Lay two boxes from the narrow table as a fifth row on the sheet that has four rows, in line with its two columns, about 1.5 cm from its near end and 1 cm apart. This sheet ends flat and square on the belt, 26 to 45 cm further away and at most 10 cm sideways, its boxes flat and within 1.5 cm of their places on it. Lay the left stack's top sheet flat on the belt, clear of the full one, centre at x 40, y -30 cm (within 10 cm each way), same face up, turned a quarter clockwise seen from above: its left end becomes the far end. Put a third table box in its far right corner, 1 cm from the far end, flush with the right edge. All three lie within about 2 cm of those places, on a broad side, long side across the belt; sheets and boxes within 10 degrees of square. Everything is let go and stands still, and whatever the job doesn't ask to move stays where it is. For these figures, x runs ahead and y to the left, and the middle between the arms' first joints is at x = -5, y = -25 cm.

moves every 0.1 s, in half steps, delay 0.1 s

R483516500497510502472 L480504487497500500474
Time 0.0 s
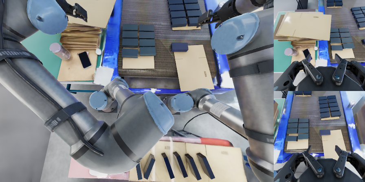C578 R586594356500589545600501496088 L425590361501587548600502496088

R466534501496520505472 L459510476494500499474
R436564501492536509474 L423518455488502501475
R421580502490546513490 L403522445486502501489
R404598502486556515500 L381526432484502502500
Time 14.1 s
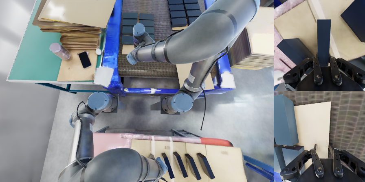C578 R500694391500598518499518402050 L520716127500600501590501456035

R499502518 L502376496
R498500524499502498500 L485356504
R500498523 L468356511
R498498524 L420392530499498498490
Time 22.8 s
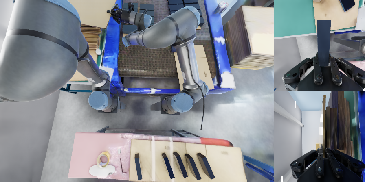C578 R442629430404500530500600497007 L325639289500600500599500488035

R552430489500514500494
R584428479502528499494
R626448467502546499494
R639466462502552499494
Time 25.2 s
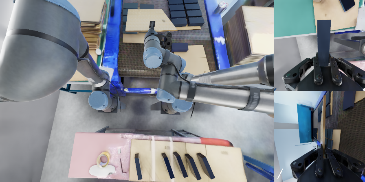C578 R519612369509541591501591459007 L325639289500600500599500488035

R490514424496506501494
R487516417
R484532406502504503494
R482544400506504501494
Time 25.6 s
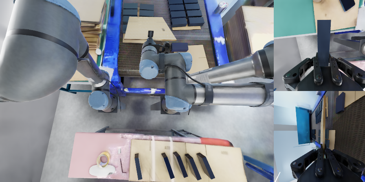C578 R517615355511542590500590457007 L325639289500600500599500488035

R483578405516504501494
R485602414520502500494
R492634443529500498494
R496644465532500499494
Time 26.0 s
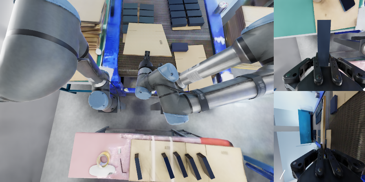C578 R515629340513534593499594466007 L325639289500600500599500488035

R501652484536500498494
R500650487536500501494
R501648482534500499494
R501644474534500499494
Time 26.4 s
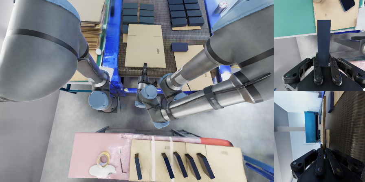C578 R514657336513513598499599487007 L325639289500600500599500488035

R500614430526500498494
R499586393519500498494
R495550361507500500494
R495536361
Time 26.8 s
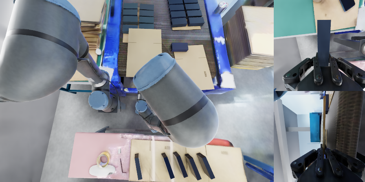C578 R514676322513498599500600502007 L325639289500600500599500488035

R495530388
R498532414
R499538453
R499542468
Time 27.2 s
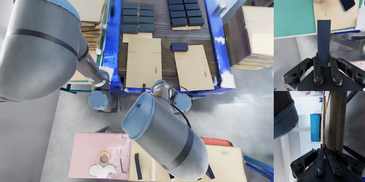C578 R513682303513497599500600503007 L325639289500600500599500488035

R500546490
R500546493497500500494
R500546497
R499544496
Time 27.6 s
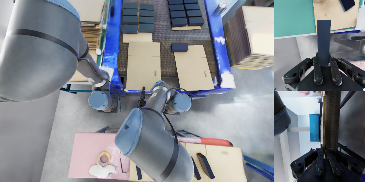C578 R513691300513498599500600502007 L325639289500600500599500488035

R500528497500500500529
R502512499498500501529
R502500499498500501528
R500500500500500500517
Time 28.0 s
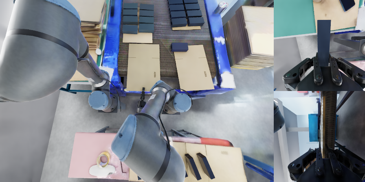C578 R513695300513499599500600501025 L325639289500600500599500488035

R500500500500500500505
hold
hold
hold
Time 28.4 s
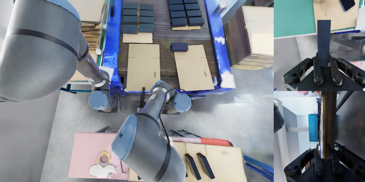C578 R513695300513499599500600501036 L325639289500600500599500488035

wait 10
R496500475
R493500450
R483464440499494498540
R474428452496490495540
R466382481494484495540
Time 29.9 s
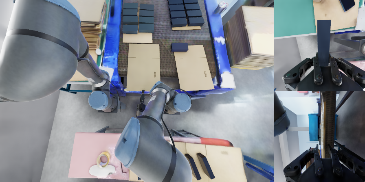C578 R511690292510500599501600500050 L325639289500600500599500488035

R461366505492482493538
R455358529491476492526
R447362540492474489514
R435374557489470488500
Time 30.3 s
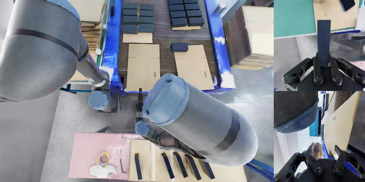C578 R504668294499504600505600496086 L325639289500600500599500488035

R425384567488466487500
R416404581486462485500
R412412586486460485500
R424430582488464487500
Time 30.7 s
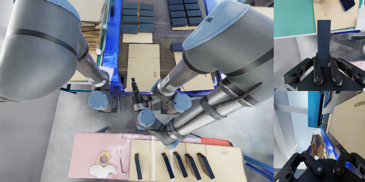C578 R490648306478513597515598490088 L325639289500600500599500488035

R438440574489468488500
R459460559492476489500 L519498516500500497490
R469466549493480490500 L541498531501498494490
R481478534495484494500 L577494559501498492490
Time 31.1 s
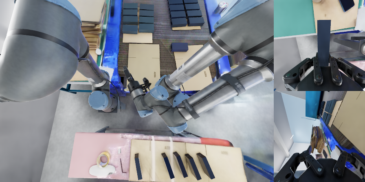C578 R479638319461522590524596487088 L327639290501600500599499488035

R486480531496486495500 L600494575500496490490
R491486527496490495500 L619490591500496490490
R491488524496490495500 L624492594500496487490
R493492523496490495500 L628490596500496487490
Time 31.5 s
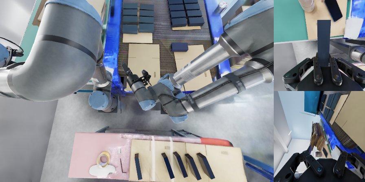C578 R476634325454526585528595486088 L348637306508600500599492491035

R493492523496490495500 L628492596500496487490
R492490526498490494500 L630492592500496487490
R492490526498488494500 L632492588500496487490
R492486539494482492500 L637492582501496484490
